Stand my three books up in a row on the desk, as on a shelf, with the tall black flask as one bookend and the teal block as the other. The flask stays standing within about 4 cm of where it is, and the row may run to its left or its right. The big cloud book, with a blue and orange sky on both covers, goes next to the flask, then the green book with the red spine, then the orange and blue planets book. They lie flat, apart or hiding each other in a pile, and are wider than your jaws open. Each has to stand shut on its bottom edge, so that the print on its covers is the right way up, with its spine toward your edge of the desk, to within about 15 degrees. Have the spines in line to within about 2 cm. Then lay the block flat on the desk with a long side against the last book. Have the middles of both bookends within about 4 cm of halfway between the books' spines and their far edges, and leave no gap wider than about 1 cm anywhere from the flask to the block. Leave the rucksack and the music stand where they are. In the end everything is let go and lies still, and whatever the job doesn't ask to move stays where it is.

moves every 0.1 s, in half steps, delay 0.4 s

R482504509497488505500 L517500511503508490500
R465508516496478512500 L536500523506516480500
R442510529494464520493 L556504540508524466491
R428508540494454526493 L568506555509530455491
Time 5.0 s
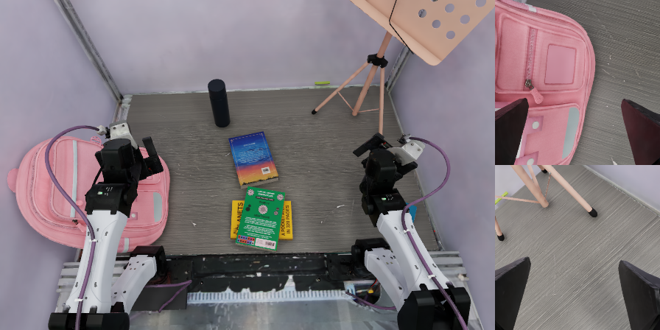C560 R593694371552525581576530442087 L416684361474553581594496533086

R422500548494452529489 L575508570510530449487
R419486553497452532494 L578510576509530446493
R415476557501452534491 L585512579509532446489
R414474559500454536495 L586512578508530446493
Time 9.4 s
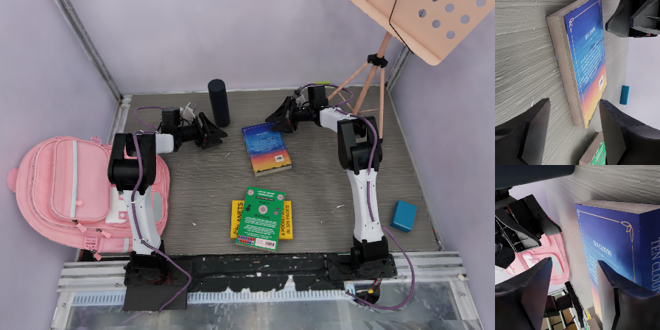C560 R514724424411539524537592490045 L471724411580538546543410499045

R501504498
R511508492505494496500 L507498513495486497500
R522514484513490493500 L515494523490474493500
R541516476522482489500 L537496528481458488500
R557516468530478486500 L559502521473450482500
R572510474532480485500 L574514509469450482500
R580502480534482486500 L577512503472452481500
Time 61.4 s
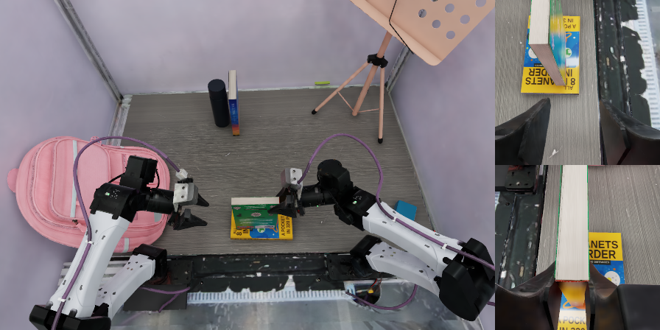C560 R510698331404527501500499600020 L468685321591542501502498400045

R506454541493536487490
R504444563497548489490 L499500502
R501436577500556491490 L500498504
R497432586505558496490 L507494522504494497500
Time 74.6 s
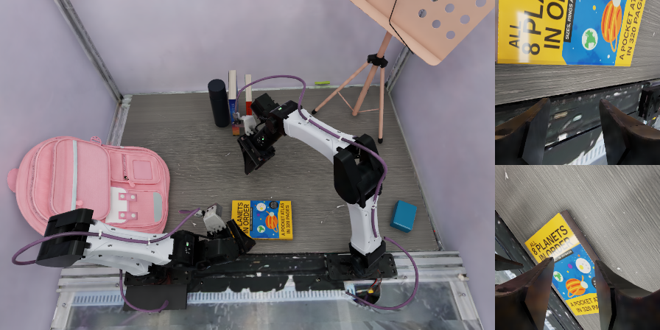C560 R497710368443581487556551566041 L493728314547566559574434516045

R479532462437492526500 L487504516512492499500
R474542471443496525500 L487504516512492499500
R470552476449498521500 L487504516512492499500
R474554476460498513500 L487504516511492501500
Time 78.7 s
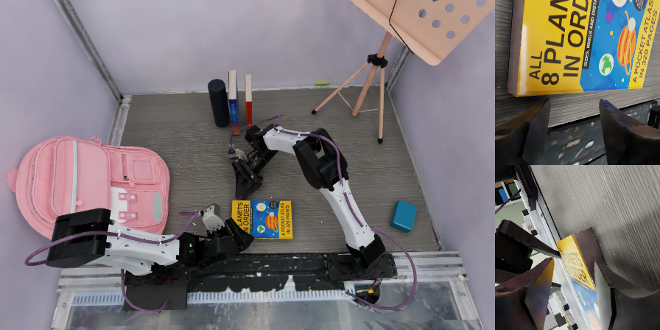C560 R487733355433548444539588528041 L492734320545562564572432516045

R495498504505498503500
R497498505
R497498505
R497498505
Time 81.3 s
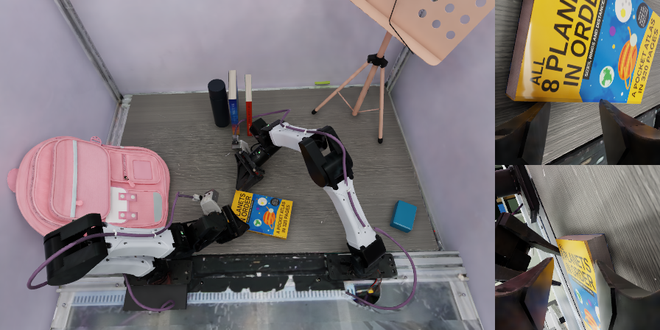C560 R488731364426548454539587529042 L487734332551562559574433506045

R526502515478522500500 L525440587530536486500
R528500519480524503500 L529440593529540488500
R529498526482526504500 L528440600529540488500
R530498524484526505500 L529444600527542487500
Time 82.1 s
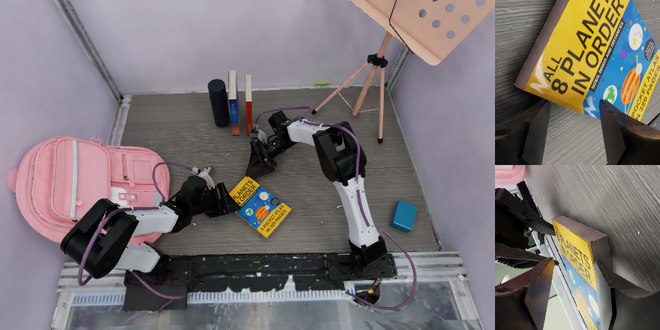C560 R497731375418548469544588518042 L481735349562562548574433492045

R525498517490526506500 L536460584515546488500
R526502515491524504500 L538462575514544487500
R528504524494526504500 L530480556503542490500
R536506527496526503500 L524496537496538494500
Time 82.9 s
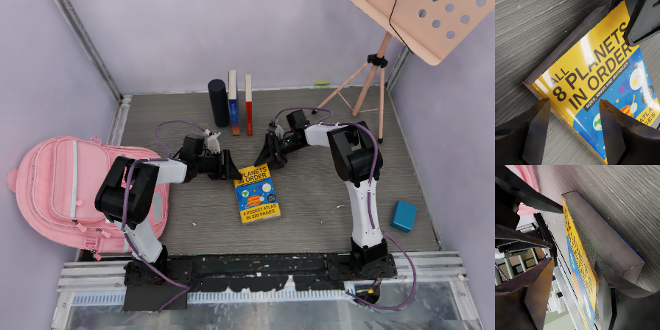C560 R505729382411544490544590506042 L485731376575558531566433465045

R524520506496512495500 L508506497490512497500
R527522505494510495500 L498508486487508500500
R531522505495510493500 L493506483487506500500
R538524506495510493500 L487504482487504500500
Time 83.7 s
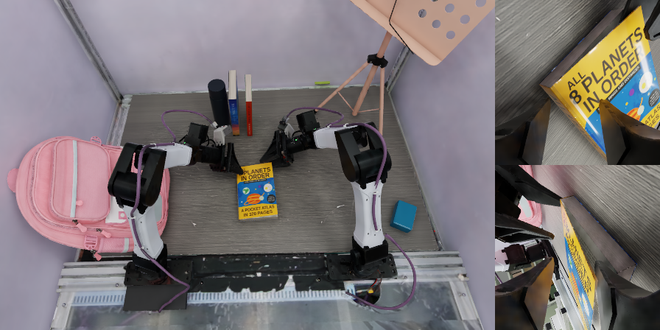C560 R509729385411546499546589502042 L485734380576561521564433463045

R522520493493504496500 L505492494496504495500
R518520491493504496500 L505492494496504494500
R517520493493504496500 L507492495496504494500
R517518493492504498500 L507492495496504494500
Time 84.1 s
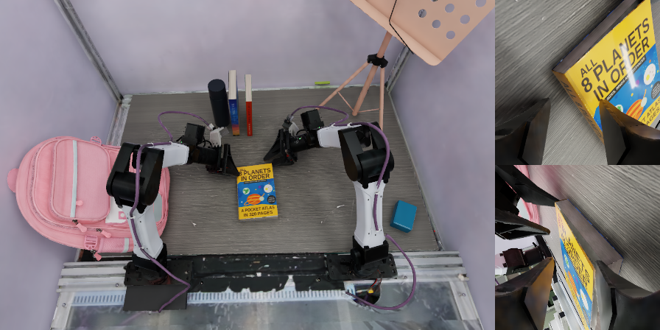C560 R512730387412547502547588502042 L481735379575564520566433466045

R517518493492504498500 L507492495496506494500
R515516492492504498500 L508492493498506495500
R510514494494502499500 L507492495497504496500
R504512493 L506494501
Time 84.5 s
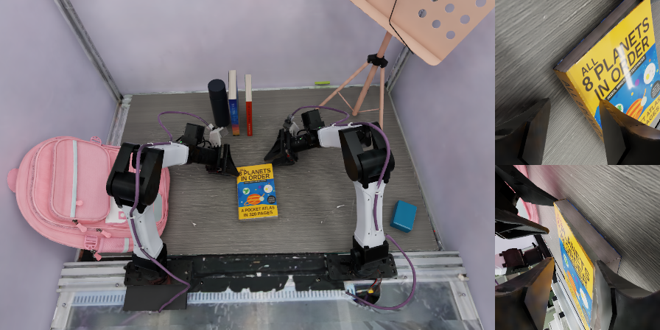C560 R513730387412547503547588502042 L481735379574564520566433466045

R499508497 L505494503
R498506499 L504496505
R498504499
R498504499
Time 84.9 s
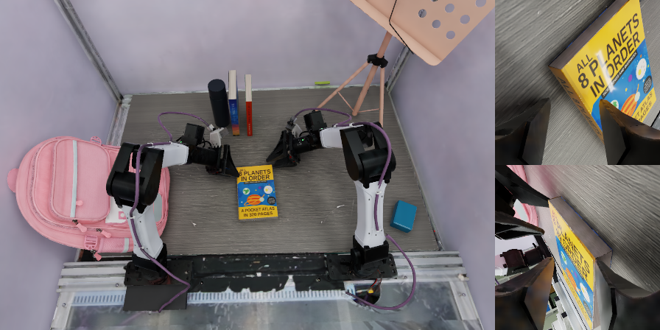C560 R515731386412548503548588499042 L482734378576563518565431467045

R498504499
R500504500
R500504500
R498504499
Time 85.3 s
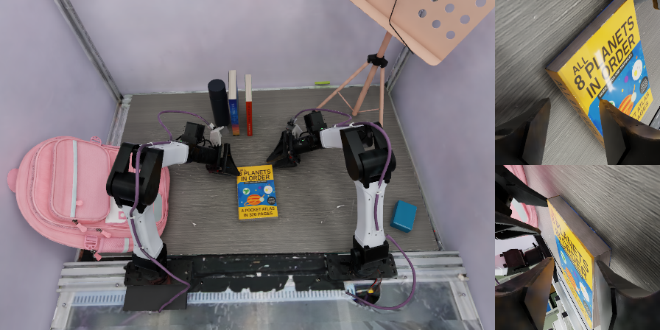C560 R515731386412548503548588498042 L482733379576562518564431466045

R500504500
R500504500
R500504500
R502494492497496501500 L501486494492500494500
R506484483496494503500 L500474487482498486500
R513472480496490507500 L501458489470496476500
R518460478501488512500 L499448493461492467500
R522458480503486517500 L495456502455488461500
R522458484506484519500 L493468501450486457500
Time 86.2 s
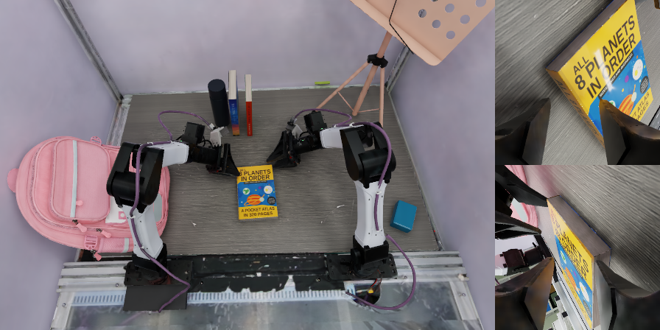C560 R515732386413548502548587498042 L482733378577562516563430467045

R516464490508484520500 L494486499449486458500
R511470497510486521500 L494494504453486460500
R500486504509490518500 L503504511468490470500
R492504507506494514500 L509514513480492478500
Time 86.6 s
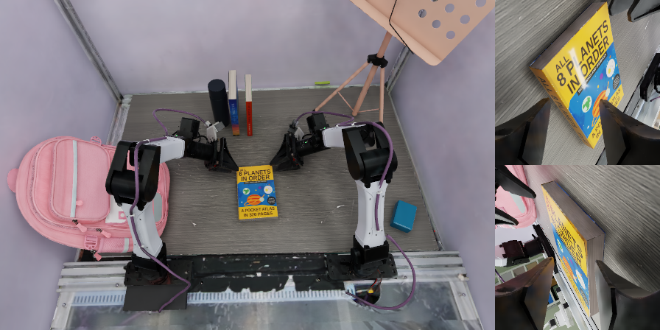C560 R518731382412547497547588498042 L481727380585552511553417482045

R481512506501496512500 L518516509489494486500
R472510506502496510500 L524516506496496491500
R470500501502496510500 L523510498496500494500
R471494494500496509500 L522508489496502495500
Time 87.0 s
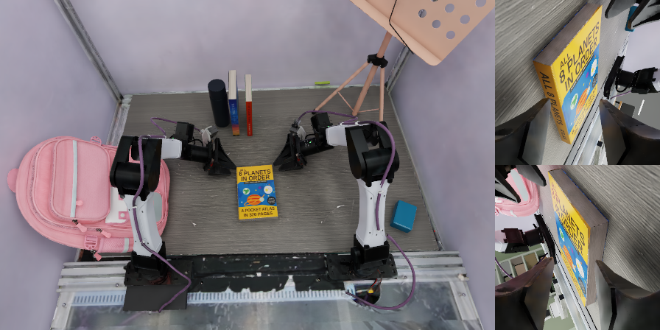C560 R520730382410543495543590502042 L481730380590543507543410502045

R476492490498496508500 L516508481495502497500
R483492489496496507500 L511504483
R488492489496496507500 L507504486
R489490490496496507500 L505504487
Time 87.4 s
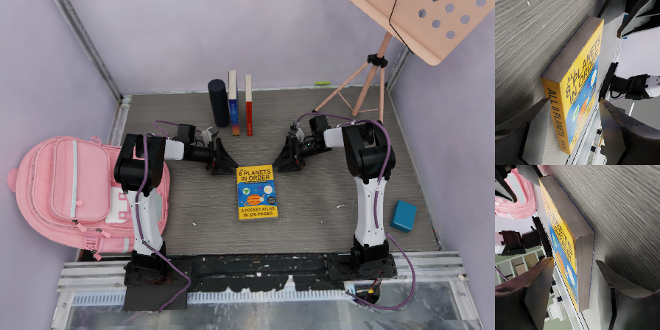C560 R518734383409542496542591503042 L483732382591540509540408505045

R489490490496496507500 L505504487
R489490490496496507500 L505502487
R490492493497496505500 L505500491
R492494494497496505500 L502496496
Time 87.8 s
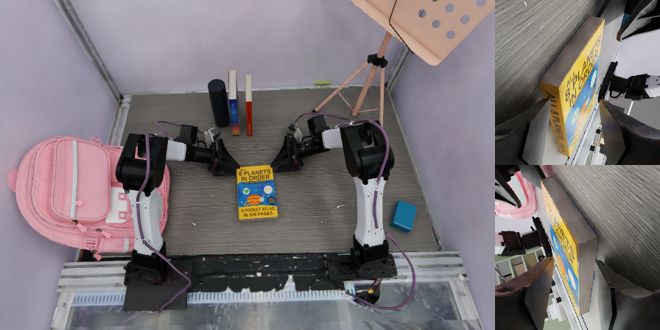C560 R518734383409542495542591503042 L484733382591540508539408505045

R496496495 L500496500
L499496502
L499496502
hold
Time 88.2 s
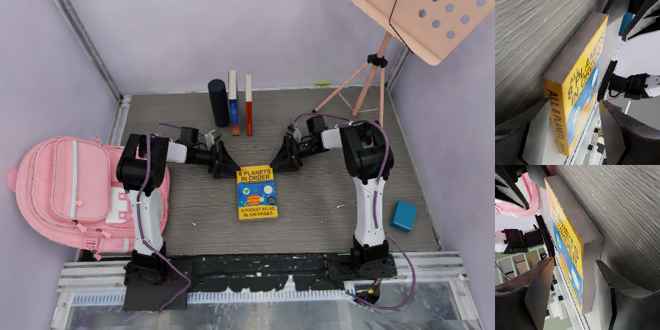C560 R517733382408540494540592503042 L484734380591540508539408507045

hold
hold
hold
hold
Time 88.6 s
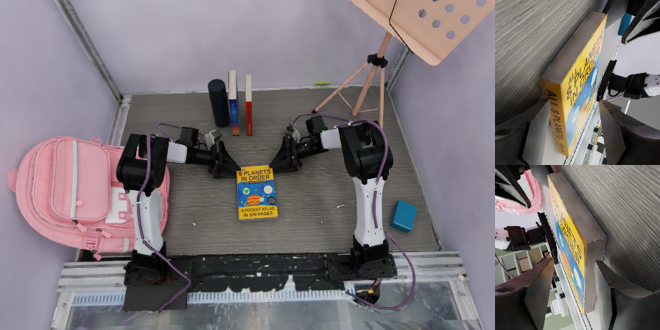C560 R516733382408538493538592503042 L484733380592539507539408507045

R498500504 L500498500
R495500504501502498500 L503498499500502500500
R487500503 L507496499500504500500
R482498500502500501500 L510496498501506498500
R481494497503498504500 L514492498502508496500
R483492494504496505500 L517488497503510495500
R486488493505496507500 L518484496504512493500
R485484490506494510500 L519480494505512489500
R483476489510492512500 L521474495511512488500
R483468489516492513500 L521466495514514487500
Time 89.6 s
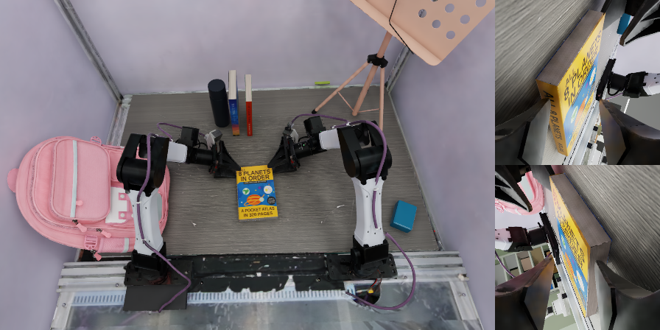C560 R515733382408538492538593502042 L484733380592539507538408507045

R484452487528490516500 L521450490526516484500
R483434485541488521500 L520434488540518482500
R485408477558486523500 L519410476557520480500
R489384469571484527500 L518386469572520478500
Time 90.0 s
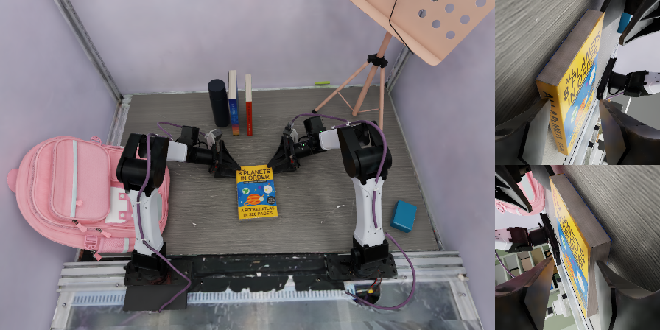C560 R514733382408537493537593502042 L484733380592539506538408506045

R490372459580484528500 L517376457581522478500
R492372451585482528500 L517378453582524479500
R493382438586480526500 L517390441582526484500
R495392430585478523500 L514402433579526486500
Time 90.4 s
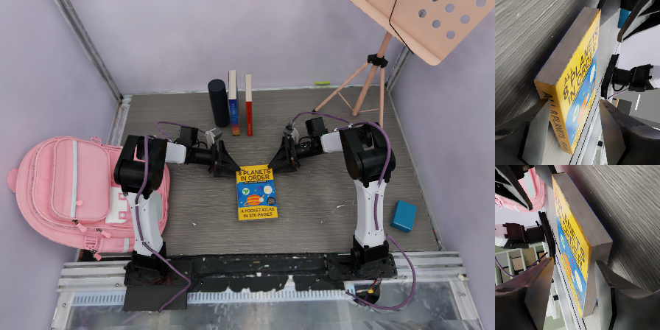C560 R515728379406534496533593516042 L484727377593535508535407490045

R497404422584478520500 L512414423580526489500
R498412416584478520500 L511420418579526491500
R500426412583478518500 L511432413579526495500
R502436409582478515500 L510442411578524497500
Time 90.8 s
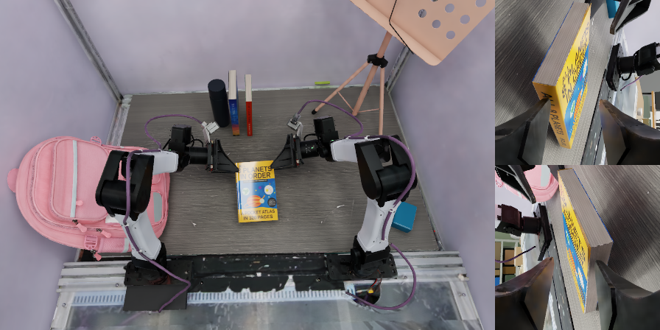C560 R516715373404527501524586544042 L484714371596527511529413461045

R503450407581480512500 L508456410576522501500
R502460404580480510500 L505468411572520503500
R504472405578482506500 L503482414568518508500
R505482406572482503500 L503494420566512511500
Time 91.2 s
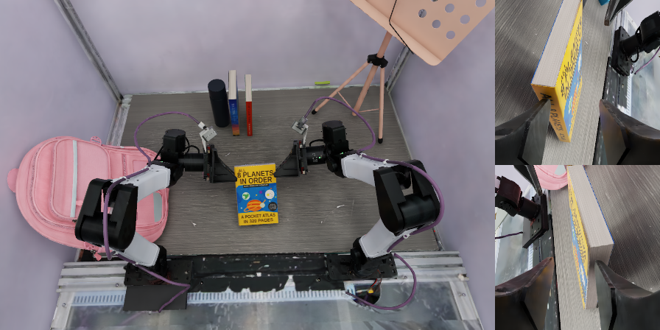C560 R517704361402519501514568572042 L484703359597521510522431431045

R506494413564484501500 L501506428561510513500
R504504421561488500500 L501512436556506513500
R503508437552492500500 L501516449547504513500
R504512448546494499500 L501516458541502512500
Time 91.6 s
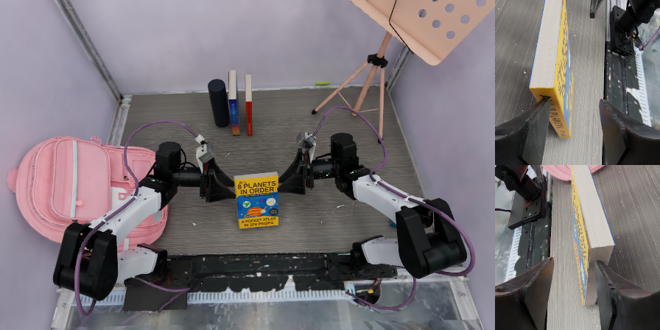C560 R518698347401515499505539592042 L485697343598517505512458410045

R502508465534498499500 L503512472529502508500
R500506478525498499500 L505508482522502505500
R498504490518502500500 L504506497514500503500
R497504501513502500500 L504504506513498502500
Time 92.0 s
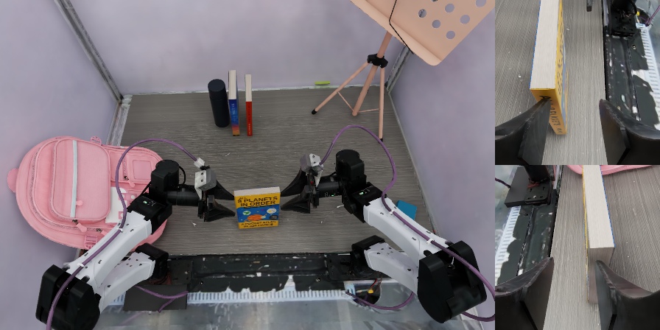C560 R519697333401515494496512599042 L485696329598520503506486401045

R498504504513504500500 L503502511509496500500
R499502506511504501500 L505502512509496500500
R499502506511504501500 L505502512508496502500
R499502506511504501500 L505504512508496502500
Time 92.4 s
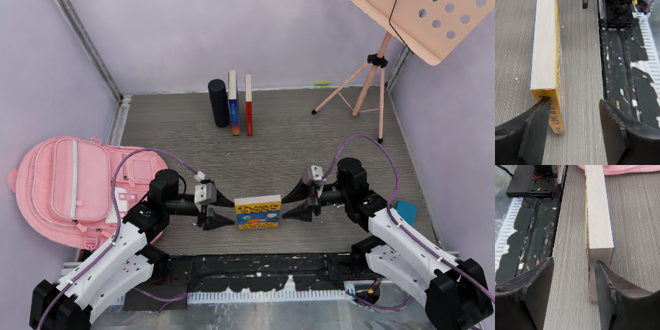C560 R520697329401515493494506600042 L485697325598521502503492400045

R499502506511504501500 L503502511507496499500
R497502505507502499500 L502500510505498498500
R497500505 L501500507
L501500503
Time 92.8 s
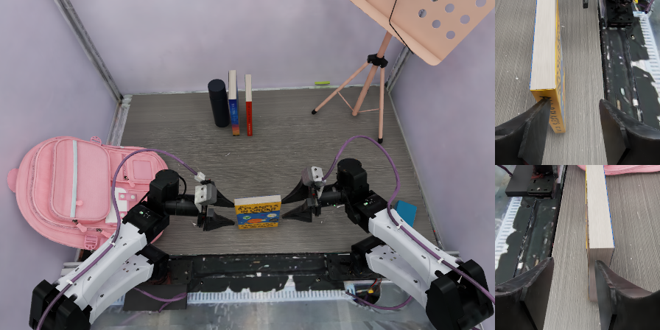C560 R520697329401516493494504600042 L485697326598521502504493400045

hold
R498496499
R498496499
R499496497502500501500 L503500499502500501500
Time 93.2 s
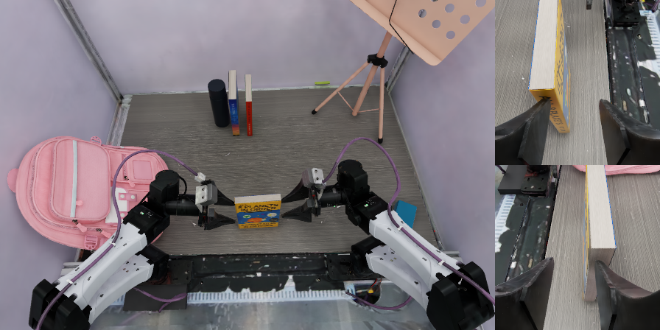C560 R520697330401516495495500600042 L485697327598521504505496400045

R499498497504500502500 L503502499504500500500
R499502493505500503500 L503504495506500501500
R500506487506498501500 L501506489507502499500
R501508485 L503506486
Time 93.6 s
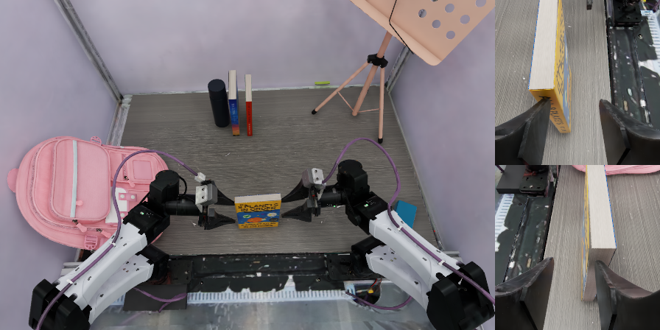C560 R520698330401516496496500600042 L485697327598521505506496400045

R501508485 L502506487
R506514485495494497500 L498508486497506501500
R508518480491492495500 L495510484496508503500
R525530473488490489500 L484510483496508503500
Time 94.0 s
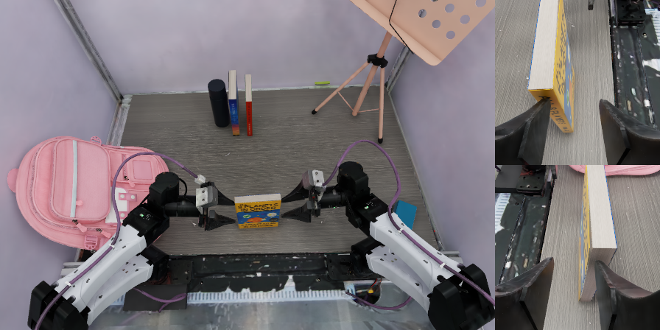C560 R519698330401516497497496600042 L485697327598521507507500400045

R543536464483490485500 L474510485495508502500
R566526459481490472500 L470514501495504502500
R579500464483494462500 L472522519491498504500
R578466475491494457500 L482530527488496505509
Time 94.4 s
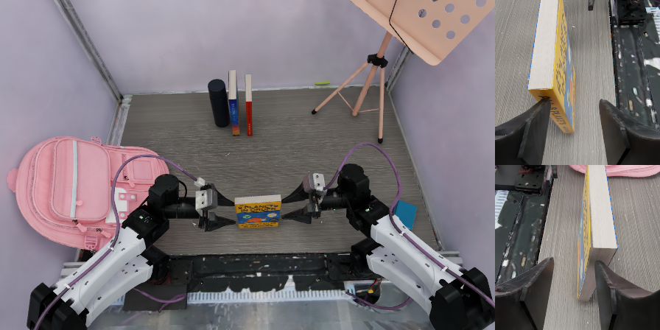C560 R520698329401516497496492600042 L485697326598521507506503400045

R579458477492496451500 L487536529485496508508
R564456493491500460500 L492526520486496506506
R550456508496506469500 L491514513489498503500
R532478499492506480500 L493500505493498501500
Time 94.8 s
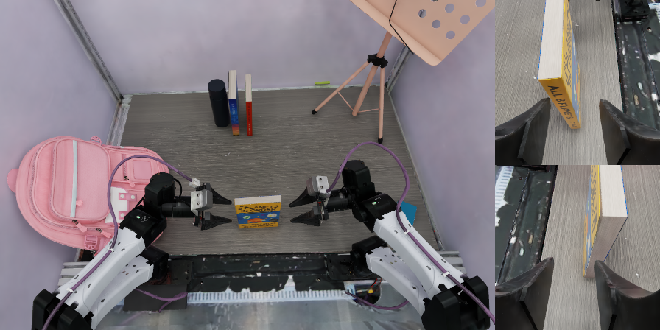C560 R527700328404527495493494600042 L482698328598520507506505400046

R523496489488506487500 L494494504
R518502487488506492500 L496492500
R514498489489506495500 L496492500
R513494493490506497500 L496492500
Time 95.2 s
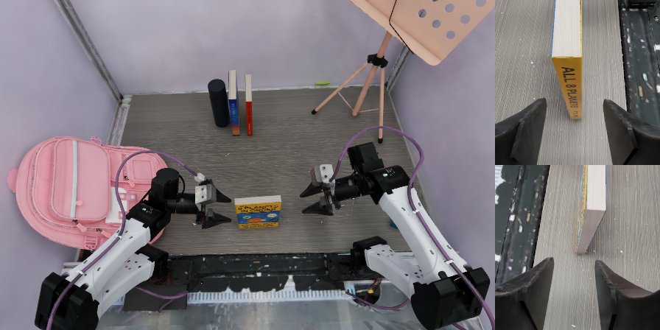C560 R533691331409542496491491599042 L482704331596525507508499400052

R512492495492506498500 L496492500
R509492496494504499500 L496492500
R505496496494502499500 L496494500
R502500496 L497494496
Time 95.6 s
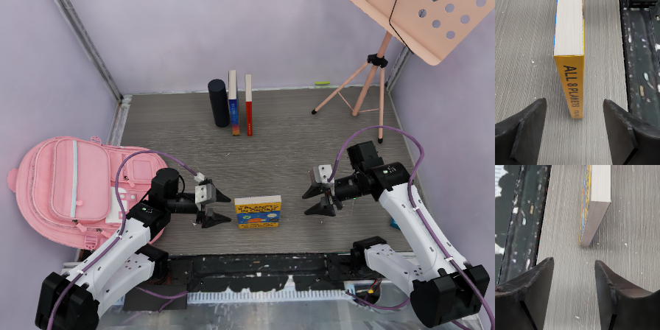C560 R534692330411546495491493599042 L481704331596526507508499400052

L498498495
L500500496
hold
hold
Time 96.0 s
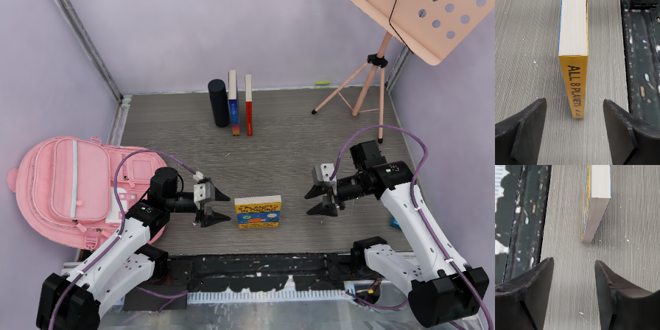C560 R536691329411546496493496600042 L481703332597525508508498400052

hold
hold
hold
hold
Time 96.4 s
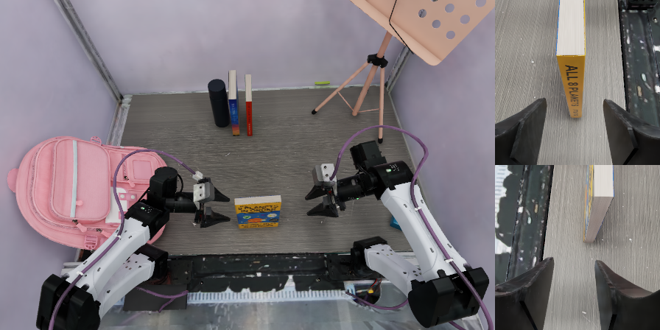C560 R536691329412546495493497600042 L481703331597525507508497400052

R506504510501508498500 L510496512503498499500
R514508521500516496500 L519494521506494496500
R533516537498530490508 L538492526506494496500
R547528549494540486508 L553492529509492496500
R559534552492548485510 L560500524505494498500
R564538551490550484505 L557500520507492499500
R568540544488550485508 L543498517507494499460
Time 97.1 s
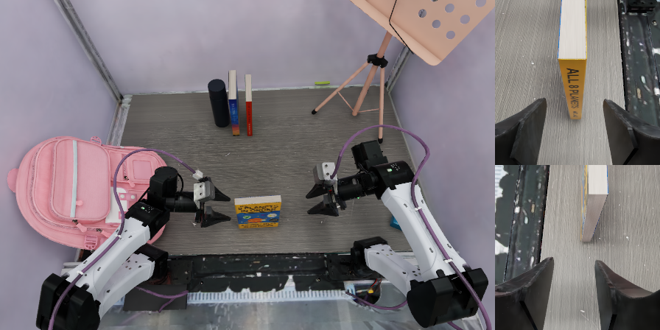C560 R537691330412547499497496600043 L482702332597524507508496400052

R570542538485550486506 L531492514510494498460
R573542533485550486509 L516490517510494498460
R573544528484552487505 L510492512508496497480
R575542525486552488508 L507492513508496497481
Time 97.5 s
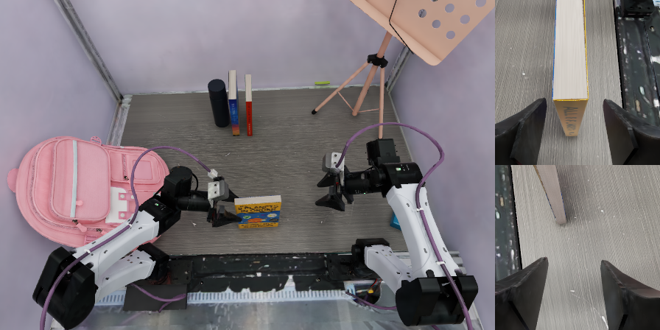C560 R545693339416552518520497598054 L490705331596526503505493400047

R577542521486552488505 L507492513508496497481
R579538518486552488509 L507494513507496499490
R579540513485552490505 L505494512505496498490
R579540509487554491508 L503494511504494500490
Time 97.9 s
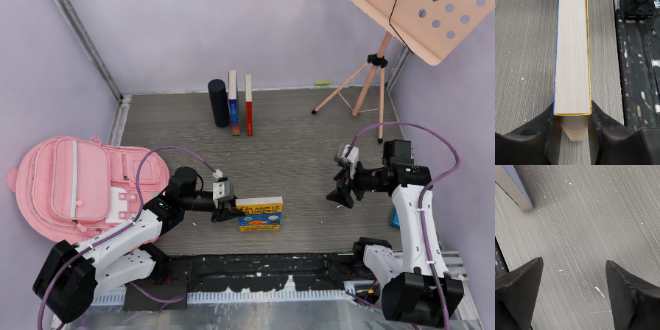C560 R556696344426557536544500590063 L492705331596526503505493400020

R579540504486554493505 L500494509501494503490
R580540501486554493508 L497478514500490504490
R581538499488554494505 L496464521499484506490
R581542492488554494507 L499454538501472507490
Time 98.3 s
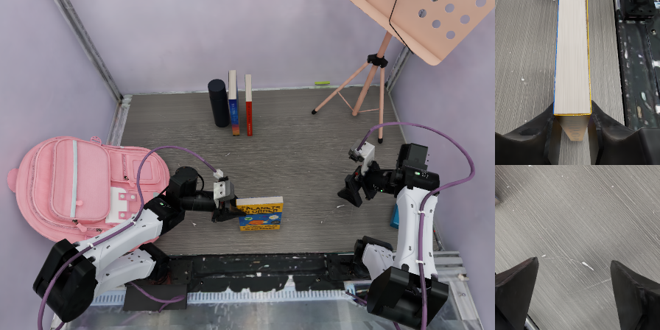C560 R568699347441562551566501575072 L493705332596526504506493400020

R581542487488554494500 L503444551503462508490
R578540484488554494505 L507446564504452506490
R579540482488554494500 L511450575504446506490
R577544477488554496500 L512458582504442506490
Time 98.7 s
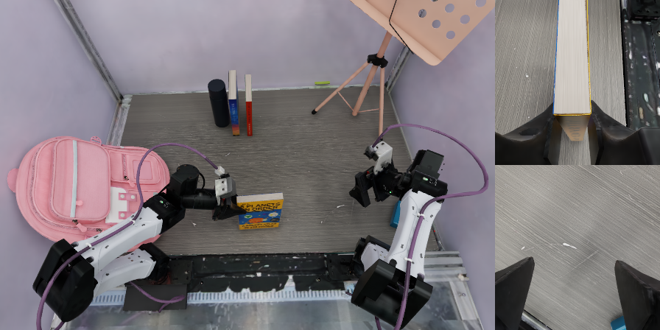C560 R579702347458566562584502555080 L492704334595530508511492401020

R577544472489554495500 L513466585502440505490
R575546467489554495500 L514464588503440504490
R574544466489554495500 L514458590506440501490
R572544460491556495500 L516454596508438497490
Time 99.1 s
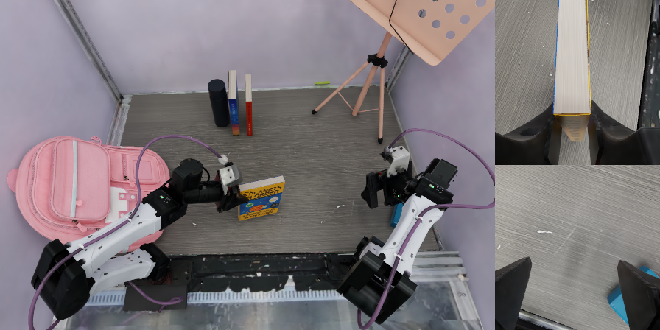C560 R591706345477570567595502531085 L494698341590535526530493405020

R571546458491556495500 L518452597511438497490
R567548453491556495500 L517452599512438495490
R565548452491556495500 L519448599515438492490
R559546450492552498500 L519446599516438490490
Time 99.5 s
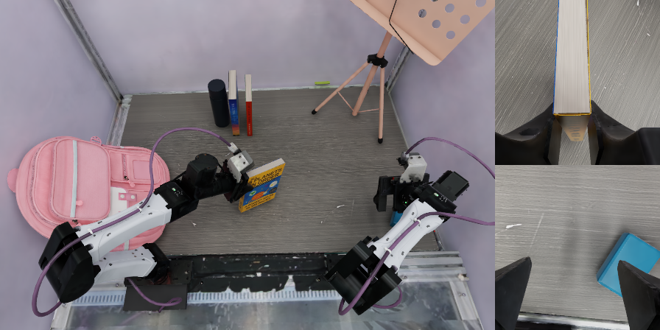C560 R602711339498574568600501502085 L498698352575544549556495418020

R555546450492550498500 L519446599519438489490
R539538459494538499500 L518444601521438486490
R524534470494528499500 L516442600523436485490
R513524484496516498500 L514442599526436484490
